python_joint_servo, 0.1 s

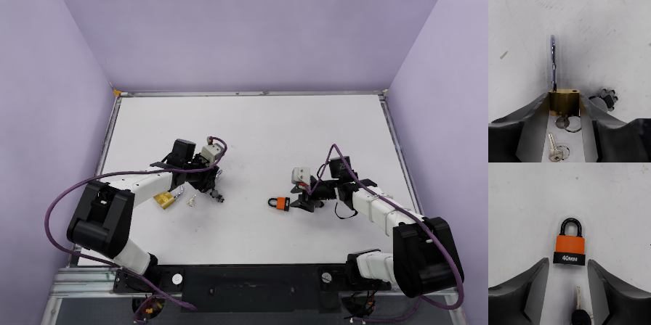R joints 12 74 32 -16 -53 -57, 231 -135 85, 15 84 -51, 99 -12 9, 43. L joints -21 91 45 -8 20 16, 312 136 49, 40 -52 -76, -71 -69 10, 30. Camera -156 7 953, 51 1 -86, 0 -100 -2
right.servo_j([0.206, 1.285, 0.559, -0.284, -0.921, -0.987])
right.gripper.move(0.043)
left.servo_j([-0.358, 1.581, 0.788, -0.139, 0.357, 0.280])
left.gripper.move(0.030)

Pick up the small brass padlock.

right.servo_j([0.321, 1.280, 0.504, -0.039, -0.829, -0.834])
right.gripper.move(0.044)
left.servo_j([-0.340, 1.585, 0.791, -0.134, 0.577, 0.485])
left.gripper.move(0.000)
